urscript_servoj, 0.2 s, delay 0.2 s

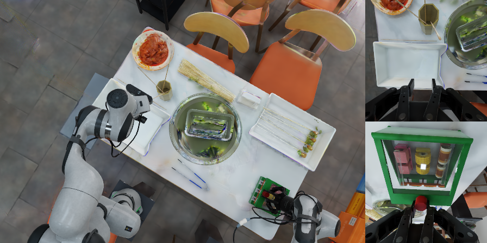R joints 6 6 -26 -141 43 119 32, 411 -289 123, -6 60 -80, -99 -13 -2, 28. L joints 6 -21 14 -140 6 119 15, 400 431 279, -1 0 -100, 0 -100 0, 45. Camera 352 144 1475, 12 8 -99, 52 -85 0
servoj([0.1123, 0.0961, -0.4454, -2.4629, 0.7502, 2.0844, 0.5641]) # right
rq_move(177) # right
servoj([0.1003, -0.3643, 0.2372, -2.4415, 0.1111, 2.0690, 0.2648]) # left
rq_move(126) # left

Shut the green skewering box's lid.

servoj([0.1189, 0.1286, -0.4344, -2.4830, 0.7913, 2.1500, 0.5796]) # right
rq_move(183) # right
